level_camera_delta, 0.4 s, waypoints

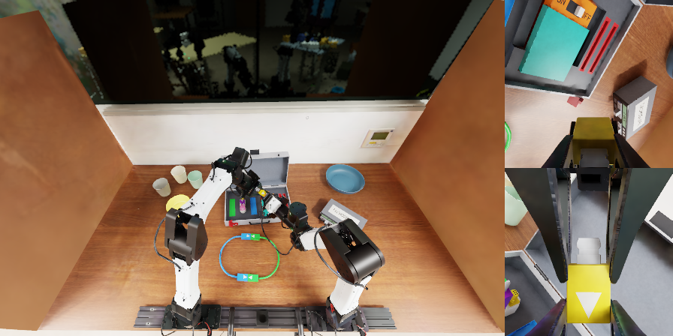R 40 697 484, -62 3 78, 63 -57 53, 24. L 15 676 491, 57 80 17, 64 -56 53, 24. Camera 878, -2 74 68, 100 2 0

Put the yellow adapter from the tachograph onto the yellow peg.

R500500500500500500523 L500501501500500500476
